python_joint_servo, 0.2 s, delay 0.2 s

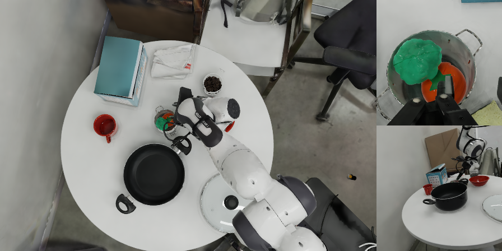R joints -7 59 -6 -84 81 150 67, 761 -109 85, 54 35 -77, 54 -84 -1, 46. Camera 519 52 1471, 11 -11 -99, -70 -71 0
arm.servo_j([-0.124, 1.033, -0.100, -1.466, 1.419, 2.621, 1.174])
arm.gripper.move(0.046)

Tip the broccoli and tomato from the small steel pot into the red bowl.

arm.servo_j([-0.109, 1.105, -0.103, -1.376, 1.411, 2.631, 1.201])
arm.gripper.move(0.031)
